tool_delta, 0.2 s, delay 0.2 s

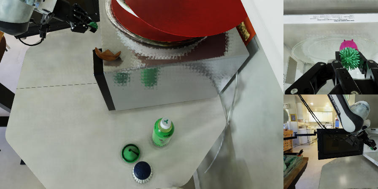R -204 572 609, 71 70 9, -12 0 99, 29. Camera 743, 0 89 45, 100 0 0

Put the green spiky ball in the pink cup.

R488512524495499494472
